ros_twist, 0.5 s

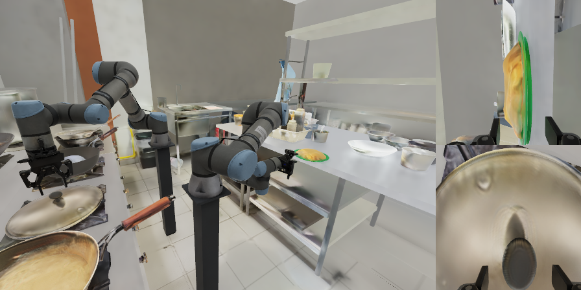R 537 161 69, 0 1 -100, 95 32 0, 67. L -628 349 16, -100 -1 0, 0 0 -100, 49. Camera 327 997 461, -49 -81 -33, -85 52 1

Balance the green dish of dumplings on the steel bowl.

right_twist: {linear: {x: 0.000, y: 0.001, z: -0.011}, angular: {x: -0.01, y: 0.00, z: -0.01}}
right_gripper: {position: 0.026}
left_twist: {linear: {x: -0.067, y: 0.001, z: -0.002}, angular: {x: -0.01, y: -0.01, z: -0.01}}
left_gripper: {position: 0.009}
